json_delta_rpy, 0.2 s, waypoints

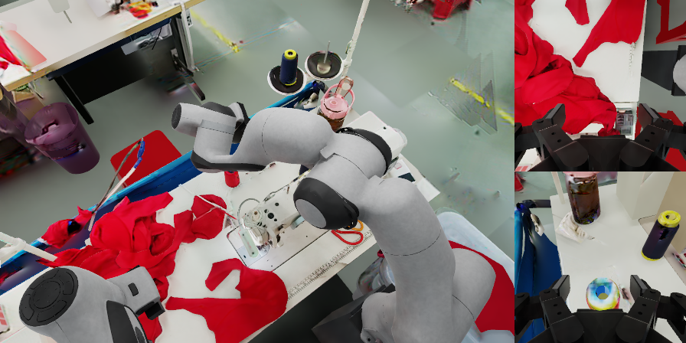R 655 -282 118, -20 -72 -67, -95 30 -3, 70. L 324 265 297, -3 1 -100, -100 0 3, 85. Camera 143 91 1037, 40 -28 -88, -57 -82 0

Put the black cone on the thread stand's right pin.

{"right": {"position": {"x": -23.3, "y": -7.2, "z": 26.6}, "rotation": {"roll": 0.6, "pitch": 1.6, "yaw": -7.1}}}
